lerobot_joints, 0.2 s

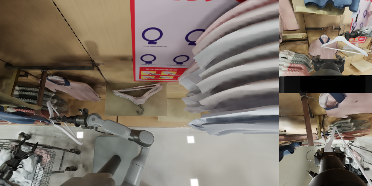R joints 5 68 -46 93 166 -16 17, 438 299 308, 4 99 -16, -9 -16 -98, 44. L joints 92 -69 -103 -117 -22 31 76, 296 466 248, 90 -33 -28, -35 -94 1, 89. Camera 374 -290 1250, 26 0 -97, 0 -100 0
{"right_j1.pos": 5.2, "right_j2.pos": 67.9, "right_j3.pos": -45.6, "right_j4.pos": 93.4, "right_j5.pos": 165.7, "right_j6.pos": -16.0, "right_j7.pos": 17.3, "right_grip.pos": 49, "left_j1.pos": 92.4, "left_j2.pos": -69.2, "left_j3.pos": -102.8, "left_j4.pos": -116.8, "left_j5.pos": -22.3, "left_j6.pos": 31.5, "left_j7.pos": 76.0, "left_grip.pos": 100}

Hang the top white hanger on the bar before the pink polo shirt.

{"right_j1.pos": 3.8, "right_j2.pos": 74.2, "right_j3.pos": -43.0, "right_j4.pos": 90.4, "right_j5.pos": 165.3, "right_j6.pos": -13.3, "right_j7.pos": 19.2, "right_grip.pos": 0, "left_j1.pos": 92.4, "left_j2.pos": -69.2, "left_j3.pos": -102.8, "left_j4.pos": -116.8, "left_j5.pos": -22.3, "left_j6.pos": 31.5, "left_j7.pos": 76.0, "left_grip.pos": 100}
